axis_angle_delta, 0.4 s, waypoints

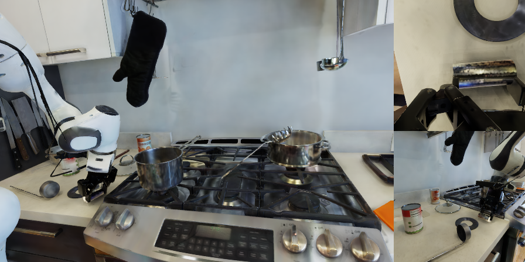R 356 213 16, -7 40 -91, 100 9 -3, 63. Camera -10 -569 426, 76 60 -25, 60 -79 -9

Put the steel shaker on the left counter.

position: 0.0 0.2 -0.1; rotation: 0.10 -0.97 0.23 2.4; gripper: 2.2
